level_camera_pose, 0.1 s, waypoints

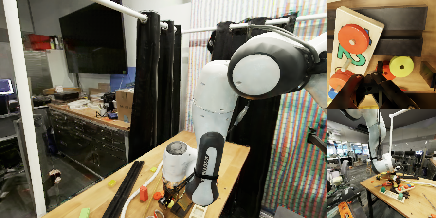R 24 586 584, -4 95 29, -64 20 -74, 55. Camera 606, 0 25 97, 100 1 0
R506646396496595529436520426055

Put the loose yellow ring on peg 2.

R506647396496596529436520426004
